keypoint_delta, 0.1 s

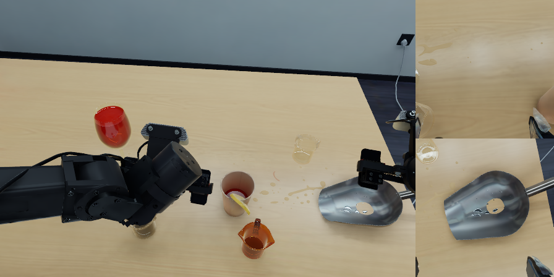R 323 410 276, 12 87 48, 97 1 -26, 87. L -67 455 326, 13 66 74, 98 1 -19, 87. Camera 605, 0 74 68, 100 0 0

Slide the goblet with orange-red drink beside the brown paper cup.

R500500500496500501505500499 L466498500504482517494484513
